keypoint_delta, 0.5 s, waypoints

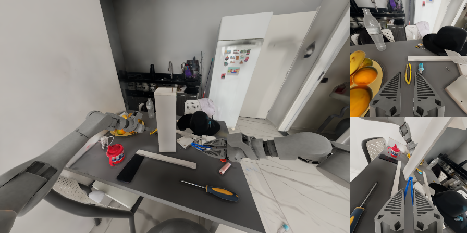R 159 387 387, -67 53 52, 28 -47 84, 30. L -207 466 682, 38 62 69, 88 0 -48, 45. Base. Camera 524, 0 46 89, 100 0 0

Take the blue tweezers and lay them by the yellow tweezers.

R501512485515505507492532458 L500500500504500498496500502 B500500500
